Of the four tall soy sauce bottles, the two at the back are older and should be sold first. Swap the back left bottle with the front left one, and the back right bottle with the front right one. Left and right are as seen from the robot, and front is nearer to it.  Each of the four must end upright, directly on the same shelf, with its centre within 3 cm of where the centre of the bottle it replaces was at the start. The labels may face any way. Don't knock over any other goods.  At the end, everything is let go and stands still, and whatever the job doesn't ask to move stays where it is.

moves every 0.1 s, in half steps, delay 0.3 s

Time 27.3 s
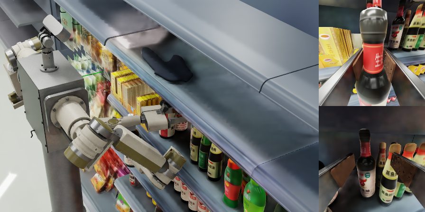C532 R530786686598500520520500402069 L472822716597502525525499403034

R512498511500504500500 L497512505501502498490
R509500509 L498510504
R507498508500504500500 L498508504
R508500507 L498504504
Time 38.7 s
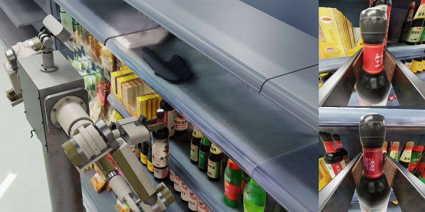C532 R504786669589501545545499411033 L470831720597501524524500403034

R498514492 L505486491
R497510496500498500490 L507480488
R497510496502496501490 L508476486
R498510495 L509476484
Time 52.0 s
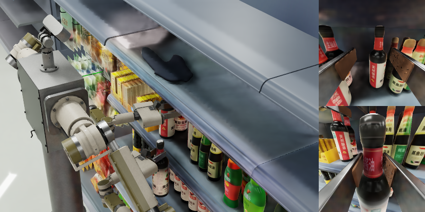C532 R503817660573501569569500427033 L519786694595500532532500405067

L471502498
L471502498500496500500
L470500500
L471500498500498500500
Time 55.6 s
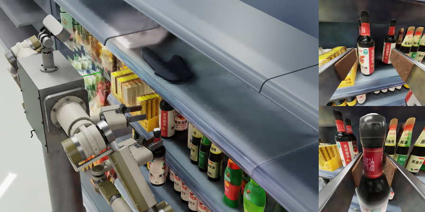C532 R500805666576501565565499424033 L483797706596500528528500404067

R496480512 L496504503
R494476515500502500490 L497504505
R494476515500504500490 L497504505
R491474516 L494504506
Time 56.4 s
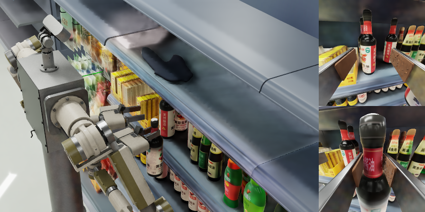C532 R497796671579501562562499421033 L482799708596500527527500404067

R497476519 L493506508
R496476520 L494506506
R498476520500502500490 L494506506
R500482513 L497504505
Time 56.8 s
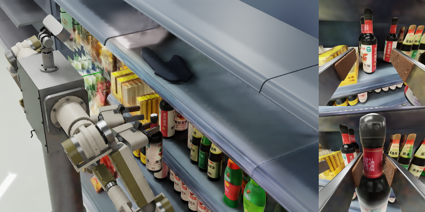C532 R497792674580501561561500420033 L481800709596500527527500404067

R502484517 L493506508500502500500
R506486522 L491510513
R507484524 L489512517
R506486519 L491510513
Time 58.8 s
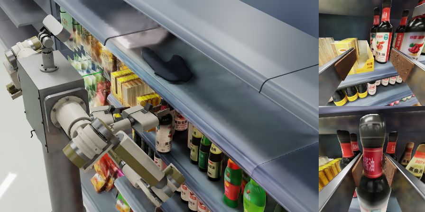C532 R509785696580501560560500420033 L469811726597500524524500403067

R509498512 L493506508
R511500513 L494504506
R510500515 L494504506
R509498514 L497504505
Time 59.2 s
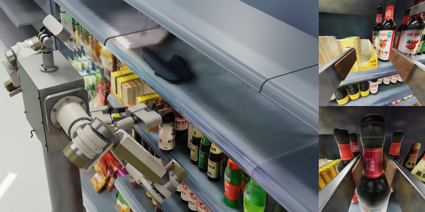C532 R512785700580501560560500420033 L467813729597500524524500403067

R509500512 L497504505
R505500507 L498502504
L498502504
L496504503
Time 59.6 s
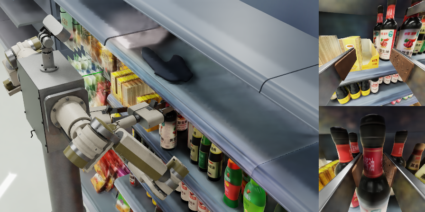C532 R514785702580501560560500420033 L466814730597500524524500403067

L496504503
L498502504
L497502505
L497504505
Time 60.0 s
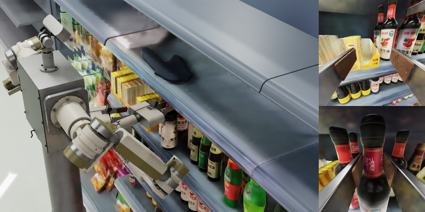C532 R514785703580501560560500420033 L465814731597500524524500403067

L498504504
L496502503
L495502504
L497502505
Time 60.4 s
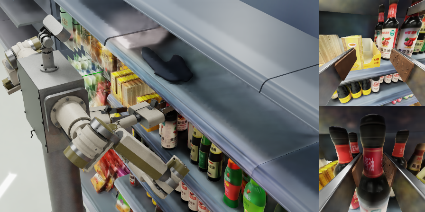C532 R514785703580501560560500420033 L465815732597500524524500403067

L498502504
L498504504
hold
L498502504
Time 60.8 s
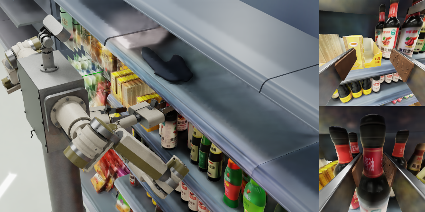C532 R514785703580501560560500420033 L464815732597500524524500403067

L496502503
hold
hold
L499502502
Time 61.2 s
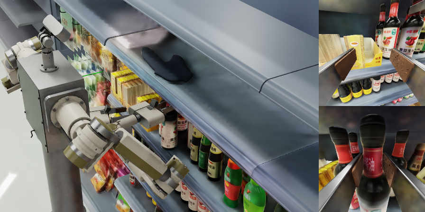C532 R514785703580501560560500420033 L464816733597500524524500403067

R500502500
R500504500
R500504500
R500506500
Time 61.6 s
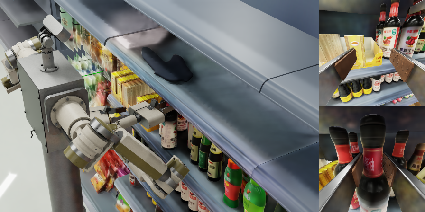C532 R514785703580500560560500420033 L464816733597500524524500403067

R500506500
R500506500
R500506500
R501504498
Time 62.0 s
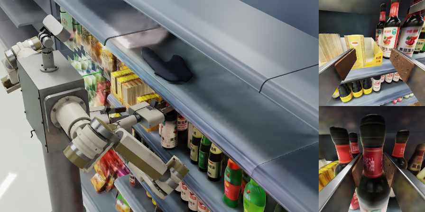C532 R514785703580500560560500420033 L464816733597500524524500403067

R501504498
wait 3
R500500500499498502536
R500500500499498502536
R500500500500500500526
hold
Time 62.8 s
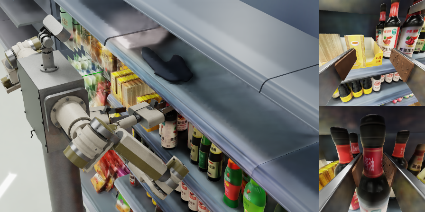C532 R513785703579500561561500421041 L464816733597500524524500403067

hold
hold
hold
R493500492500512500500
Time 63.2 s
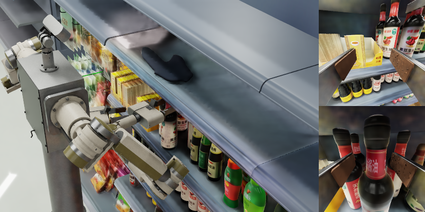C532 R513785703579500561561501421068 L464816733597500524524500403067

R484502483500526500500
R480500491500518500500
R479500498500516500500
R479500493500520500500
R472500501500520500500
R473500504502518501500
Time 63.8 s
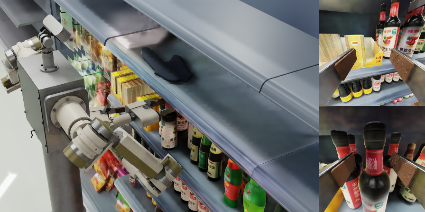C532 R512785699588499547547500412068 L464816733597500524524500403067

R472500510502514501500
R472498514500514500500
R484498509500508500500
R485498515500504500500
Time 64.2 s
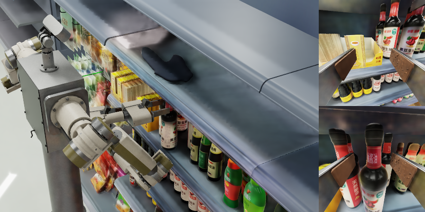C532 R507785700594499535535500406068 L464816733597500524524500403067

R483500518500504500500
R482500517499504502500
R486500517
R490500519
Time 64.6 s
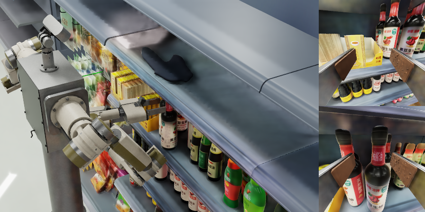C532 R503785703595499530530500405068 L464816733597500524524500403067

R490498518
R491498516
R494500515502498501500
R497500514502496501500
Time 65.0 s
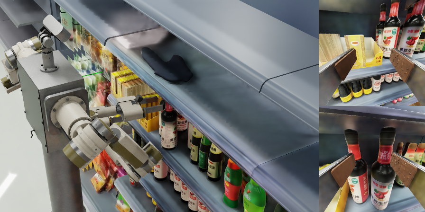C532 R501785706596499529529500404068 L464816733597500524524500403067

R498500512
R498500512
R498500512501498498500
R499500511
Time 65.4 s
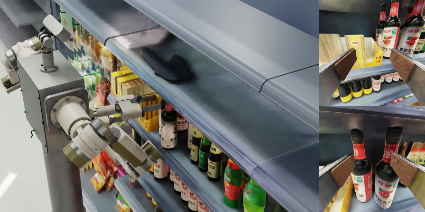C532 R500785709595500531531500405068 L464816733597500524524500403067

R501500507500498500500
R501498507
R501500507500496500500
R501500507
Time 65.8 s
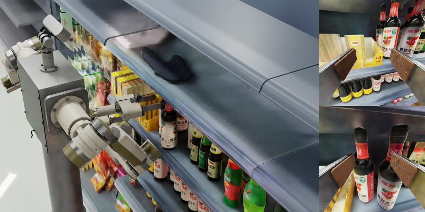C532 R500786711595499532532500405068 L464816733597500524524500403067

R502500505
R502500505
R500500504500498500500
R500500504
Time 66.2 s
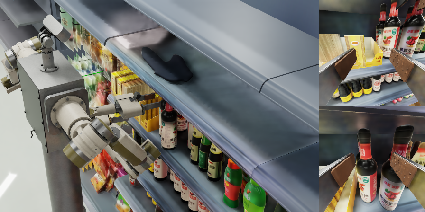C532 R499785713594500534534501406068 L464816733597500524524500403067

R503500504
R502500505500498500500
hold
R501500503
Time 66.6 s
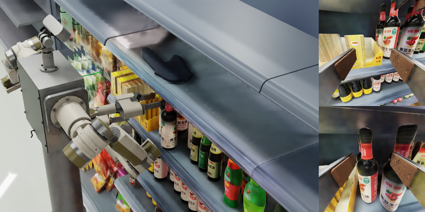C532 R499785714594500535535500406068 L464816733597500524524500403067

R501500503
R503500504500498500500
R502500505
R502498505500498500500
hold
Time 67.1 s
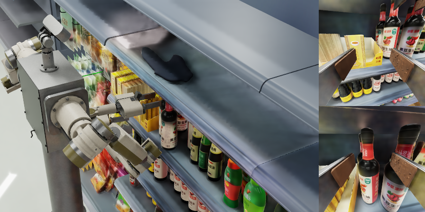C532 R499785715593500536536501407068 L464816733597500524524500403067

hold
hold
hold
R510502507500496500500
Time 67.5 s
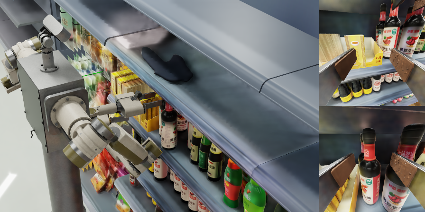C532 R500785716593500537537500407068 L464816733597500524524500403067

R519502515500494500500
R524500515500494500500
R518498512
R518500510
R518500510500498500500
R516498509
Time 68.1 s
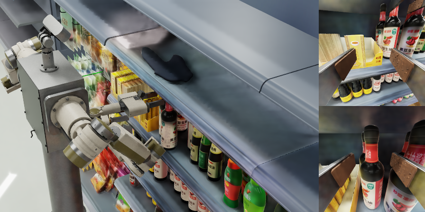C532 R504785719591500541541501409068 L464816733597500524524500403067

R517498507
R515500506
R513500505500498500500
R511500506
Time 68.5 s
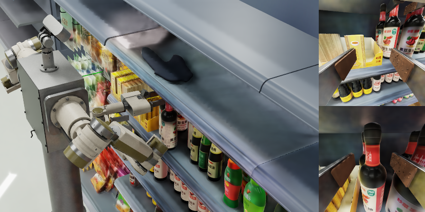C532 R507785721591500542542501409068 L464816733597500524524500403067

R512500504
R509500505
R509500505
R505500503
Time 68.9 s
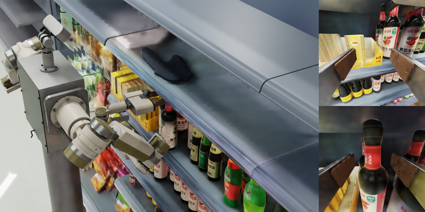C532 R509785722591500542542501409068 L464816733597500524524500403067

R505500503
R506500501
R506500501
R505500503500498500500
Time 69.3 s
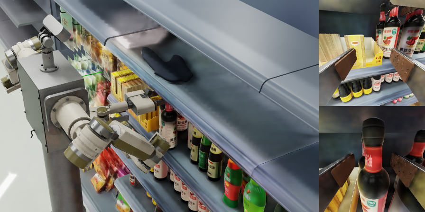C532 R510785722591500542542501409068 L464816733597500524524500403067

R505500503
R506500501
R504498502
R504500502
